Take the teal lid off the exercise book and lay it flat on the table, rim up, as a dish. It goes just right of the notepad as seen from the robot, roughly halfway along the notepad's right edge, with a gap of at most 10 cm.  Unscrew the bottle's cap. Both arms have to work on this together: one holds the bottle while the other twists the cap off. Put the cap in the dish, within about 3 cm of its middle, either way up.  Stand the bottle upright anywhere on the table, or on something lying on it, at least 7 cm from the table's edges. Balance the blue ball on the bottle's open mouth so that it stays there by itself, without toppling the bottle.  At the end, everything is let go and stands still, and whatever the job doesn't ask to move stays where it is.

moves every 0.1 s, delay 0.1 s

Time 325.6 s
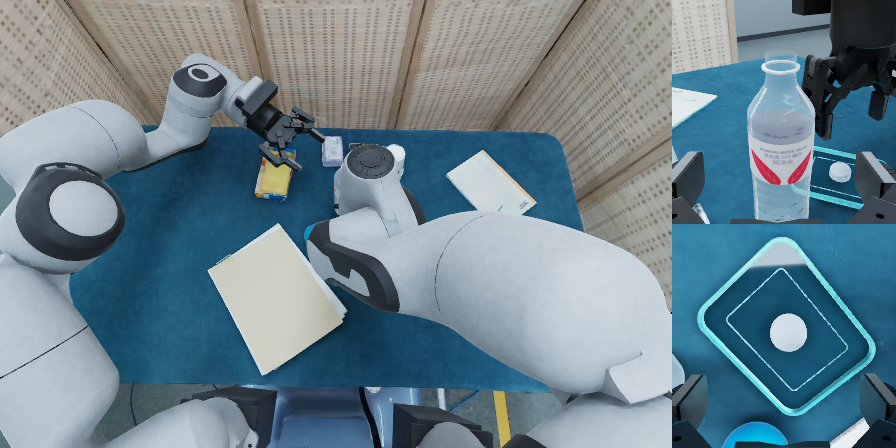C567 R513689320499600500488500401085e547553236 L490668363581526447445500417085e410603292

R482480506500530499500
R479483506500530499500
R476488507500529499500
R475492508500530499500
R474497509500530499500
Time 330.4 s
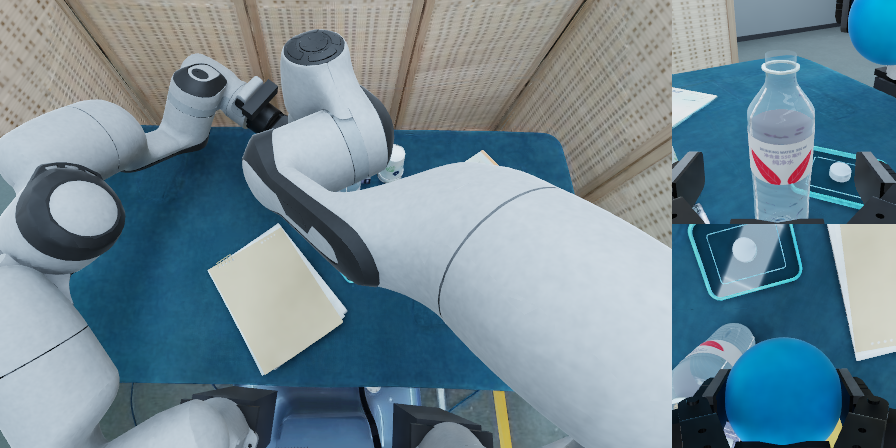C567 R497651336500600501408500461056e546552233 L490668363581526447445500417085e410603292

R528485535
R524493531
R512504519
R506510510
R501509503
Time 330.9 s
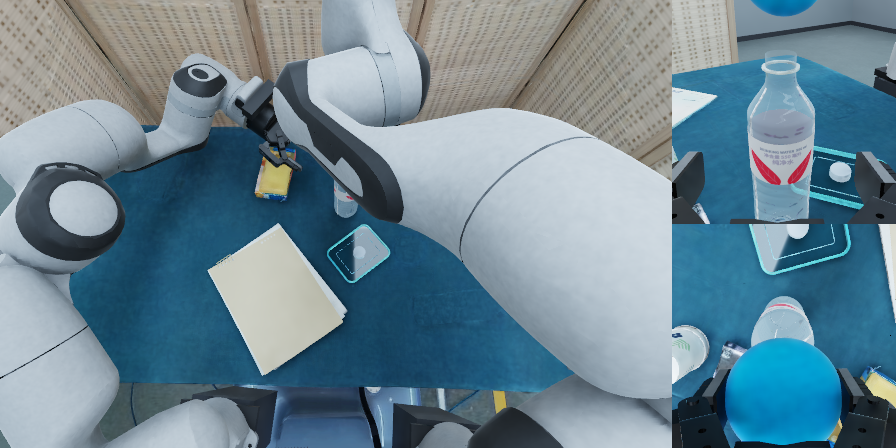C567 R509646350500600500408500461056e546554239 L490668363581526447445500417085e410603292

R500503502
R500498501
hold
hold
hold
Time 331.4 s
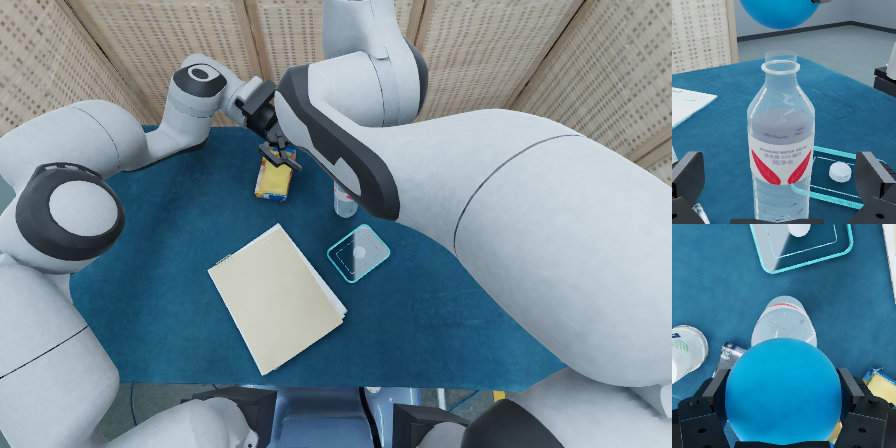C567 R509647350500600500408500461056e546555240 L490668363581526447445500417085e410603292

hold
R500505500
R500511500
R500513500
R500511501
R500506501
R500505500
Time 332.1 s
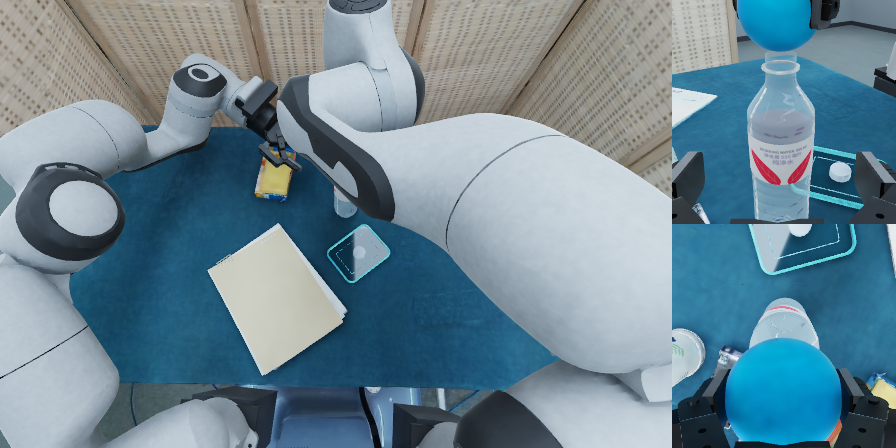C567 R509651350500600500408500461056e545555241 L490668363581526447445500417085e410603292

R500503500
hold
hold
hold
R499500500500500500529
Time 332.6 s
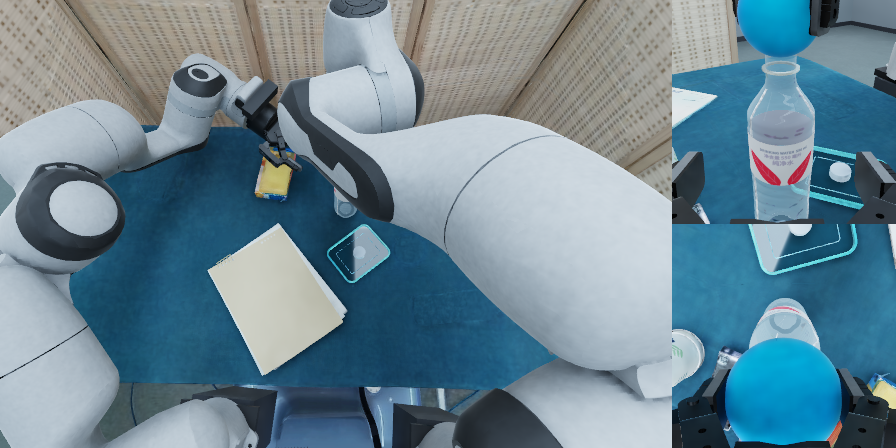C567 R509652350500600500408500461056e545555241 L490668363581526447445500417085e410603292

R500500500500500500529
R500500500500500500529
R500500500500500500521
R500496500500500500513
R500492500500500500505
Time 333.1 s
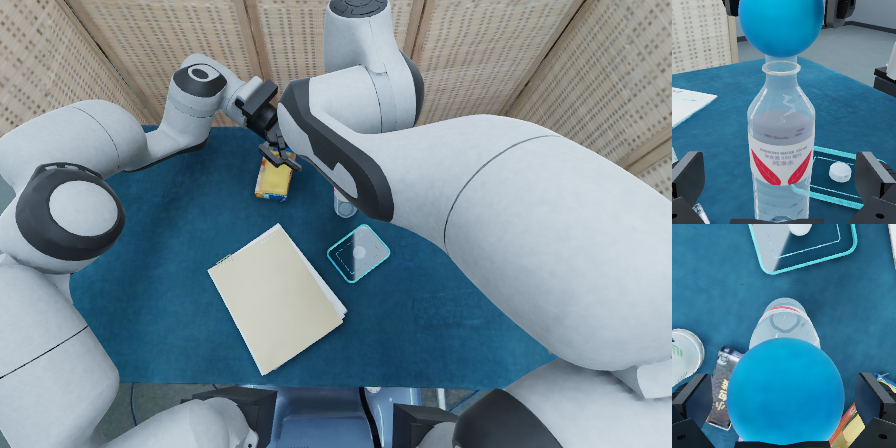C567 R509652350500600500408500461082e545555241 L490668363581526447445500417085e410603292

R500483500
R500478499
R501466499
R501459498
R503459494
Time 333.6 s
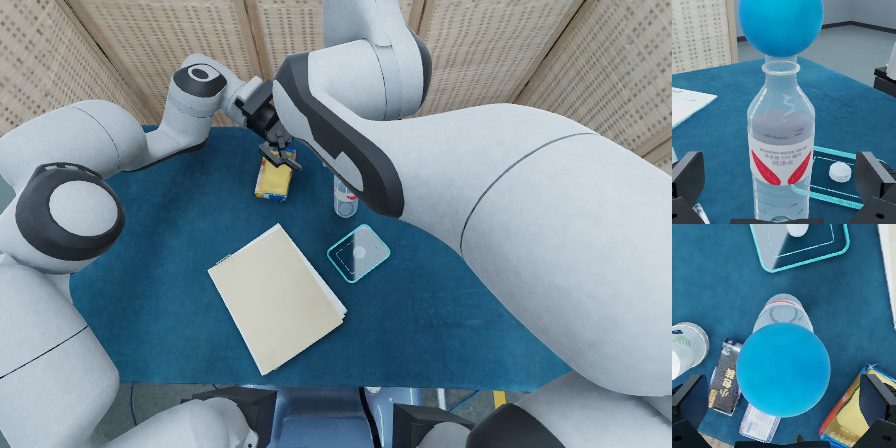C567 R508641351499600500408500461085e546554239 L490668363581526447445500417085e410603292

R505466489
R506481488
R505487489
R503496493
R501499497
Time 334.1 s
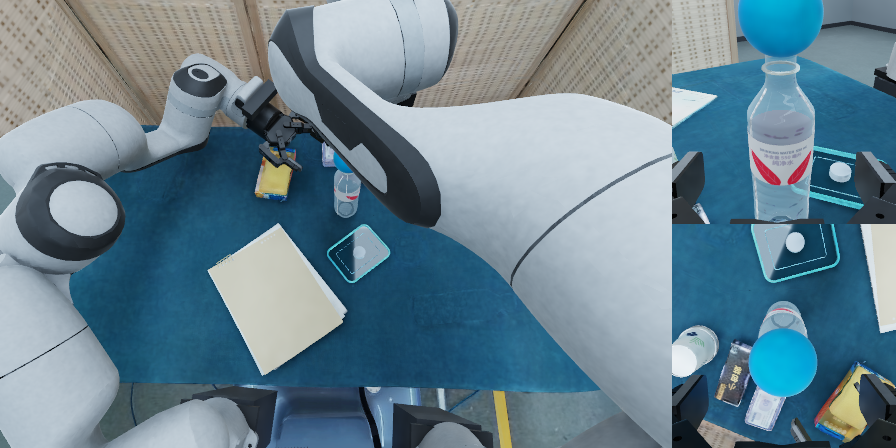C567 R510627346500600500408500461085e549551233 L490668363581526447445500417085e410603292

hold
hold
hold
hold
hold
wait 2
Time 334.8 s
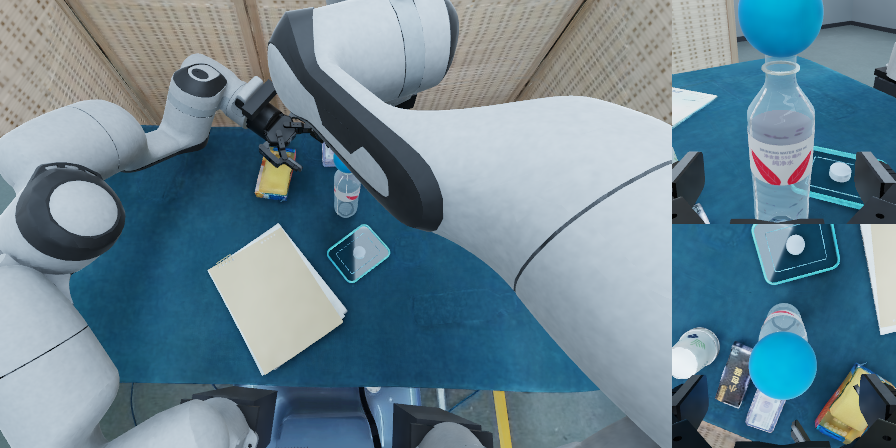C567 R510627346500600500408500461085e549551233 L490668363581526447445500417085e410603292

hold
hold
hold
hold
hold
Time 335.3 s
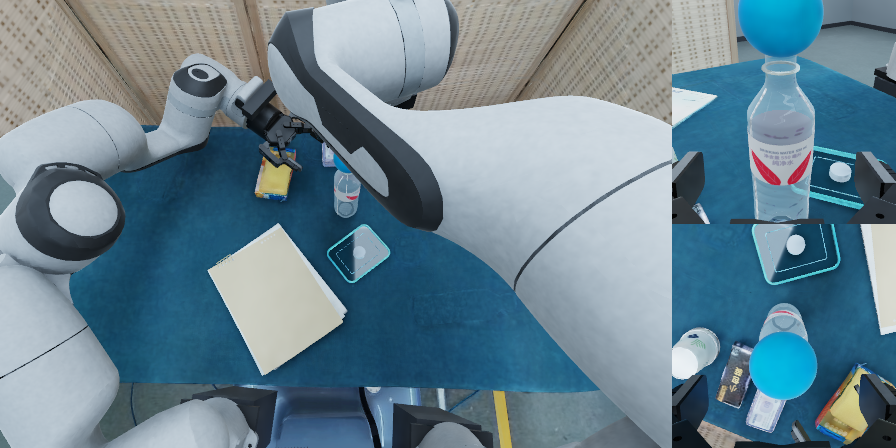C567 R510627346500600500408500461085e549551233 L490668363581526447445500417085e410603292

hold
hold
hold
hold
hold
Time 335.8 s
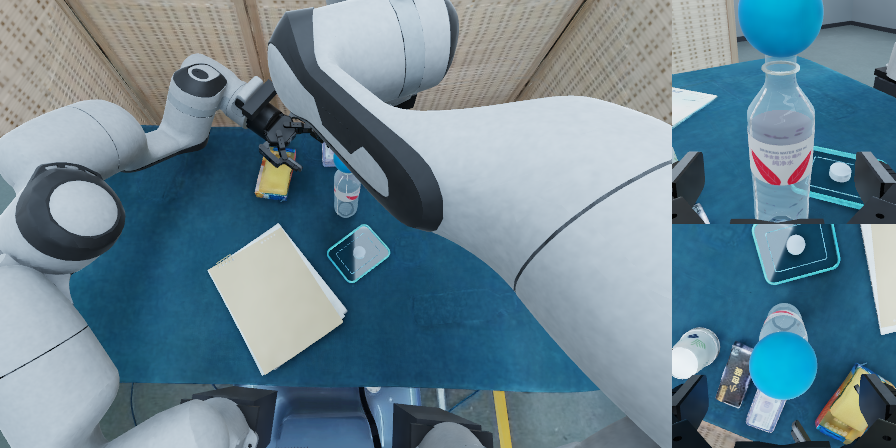C567 R510627346500600500408500461085e549551233 L490668363581526447445500417085e410603292

done
